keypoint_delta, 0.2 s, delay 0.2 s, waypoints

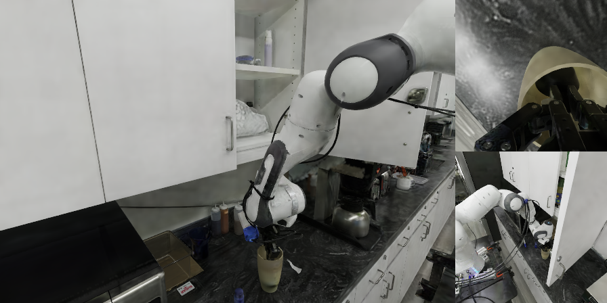R 141 565 687, 3 100 1, -13 -1 99, 14. Camera 685, -1 23 97, 100 2 0

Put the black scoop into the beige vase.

R499500500498500512501501484
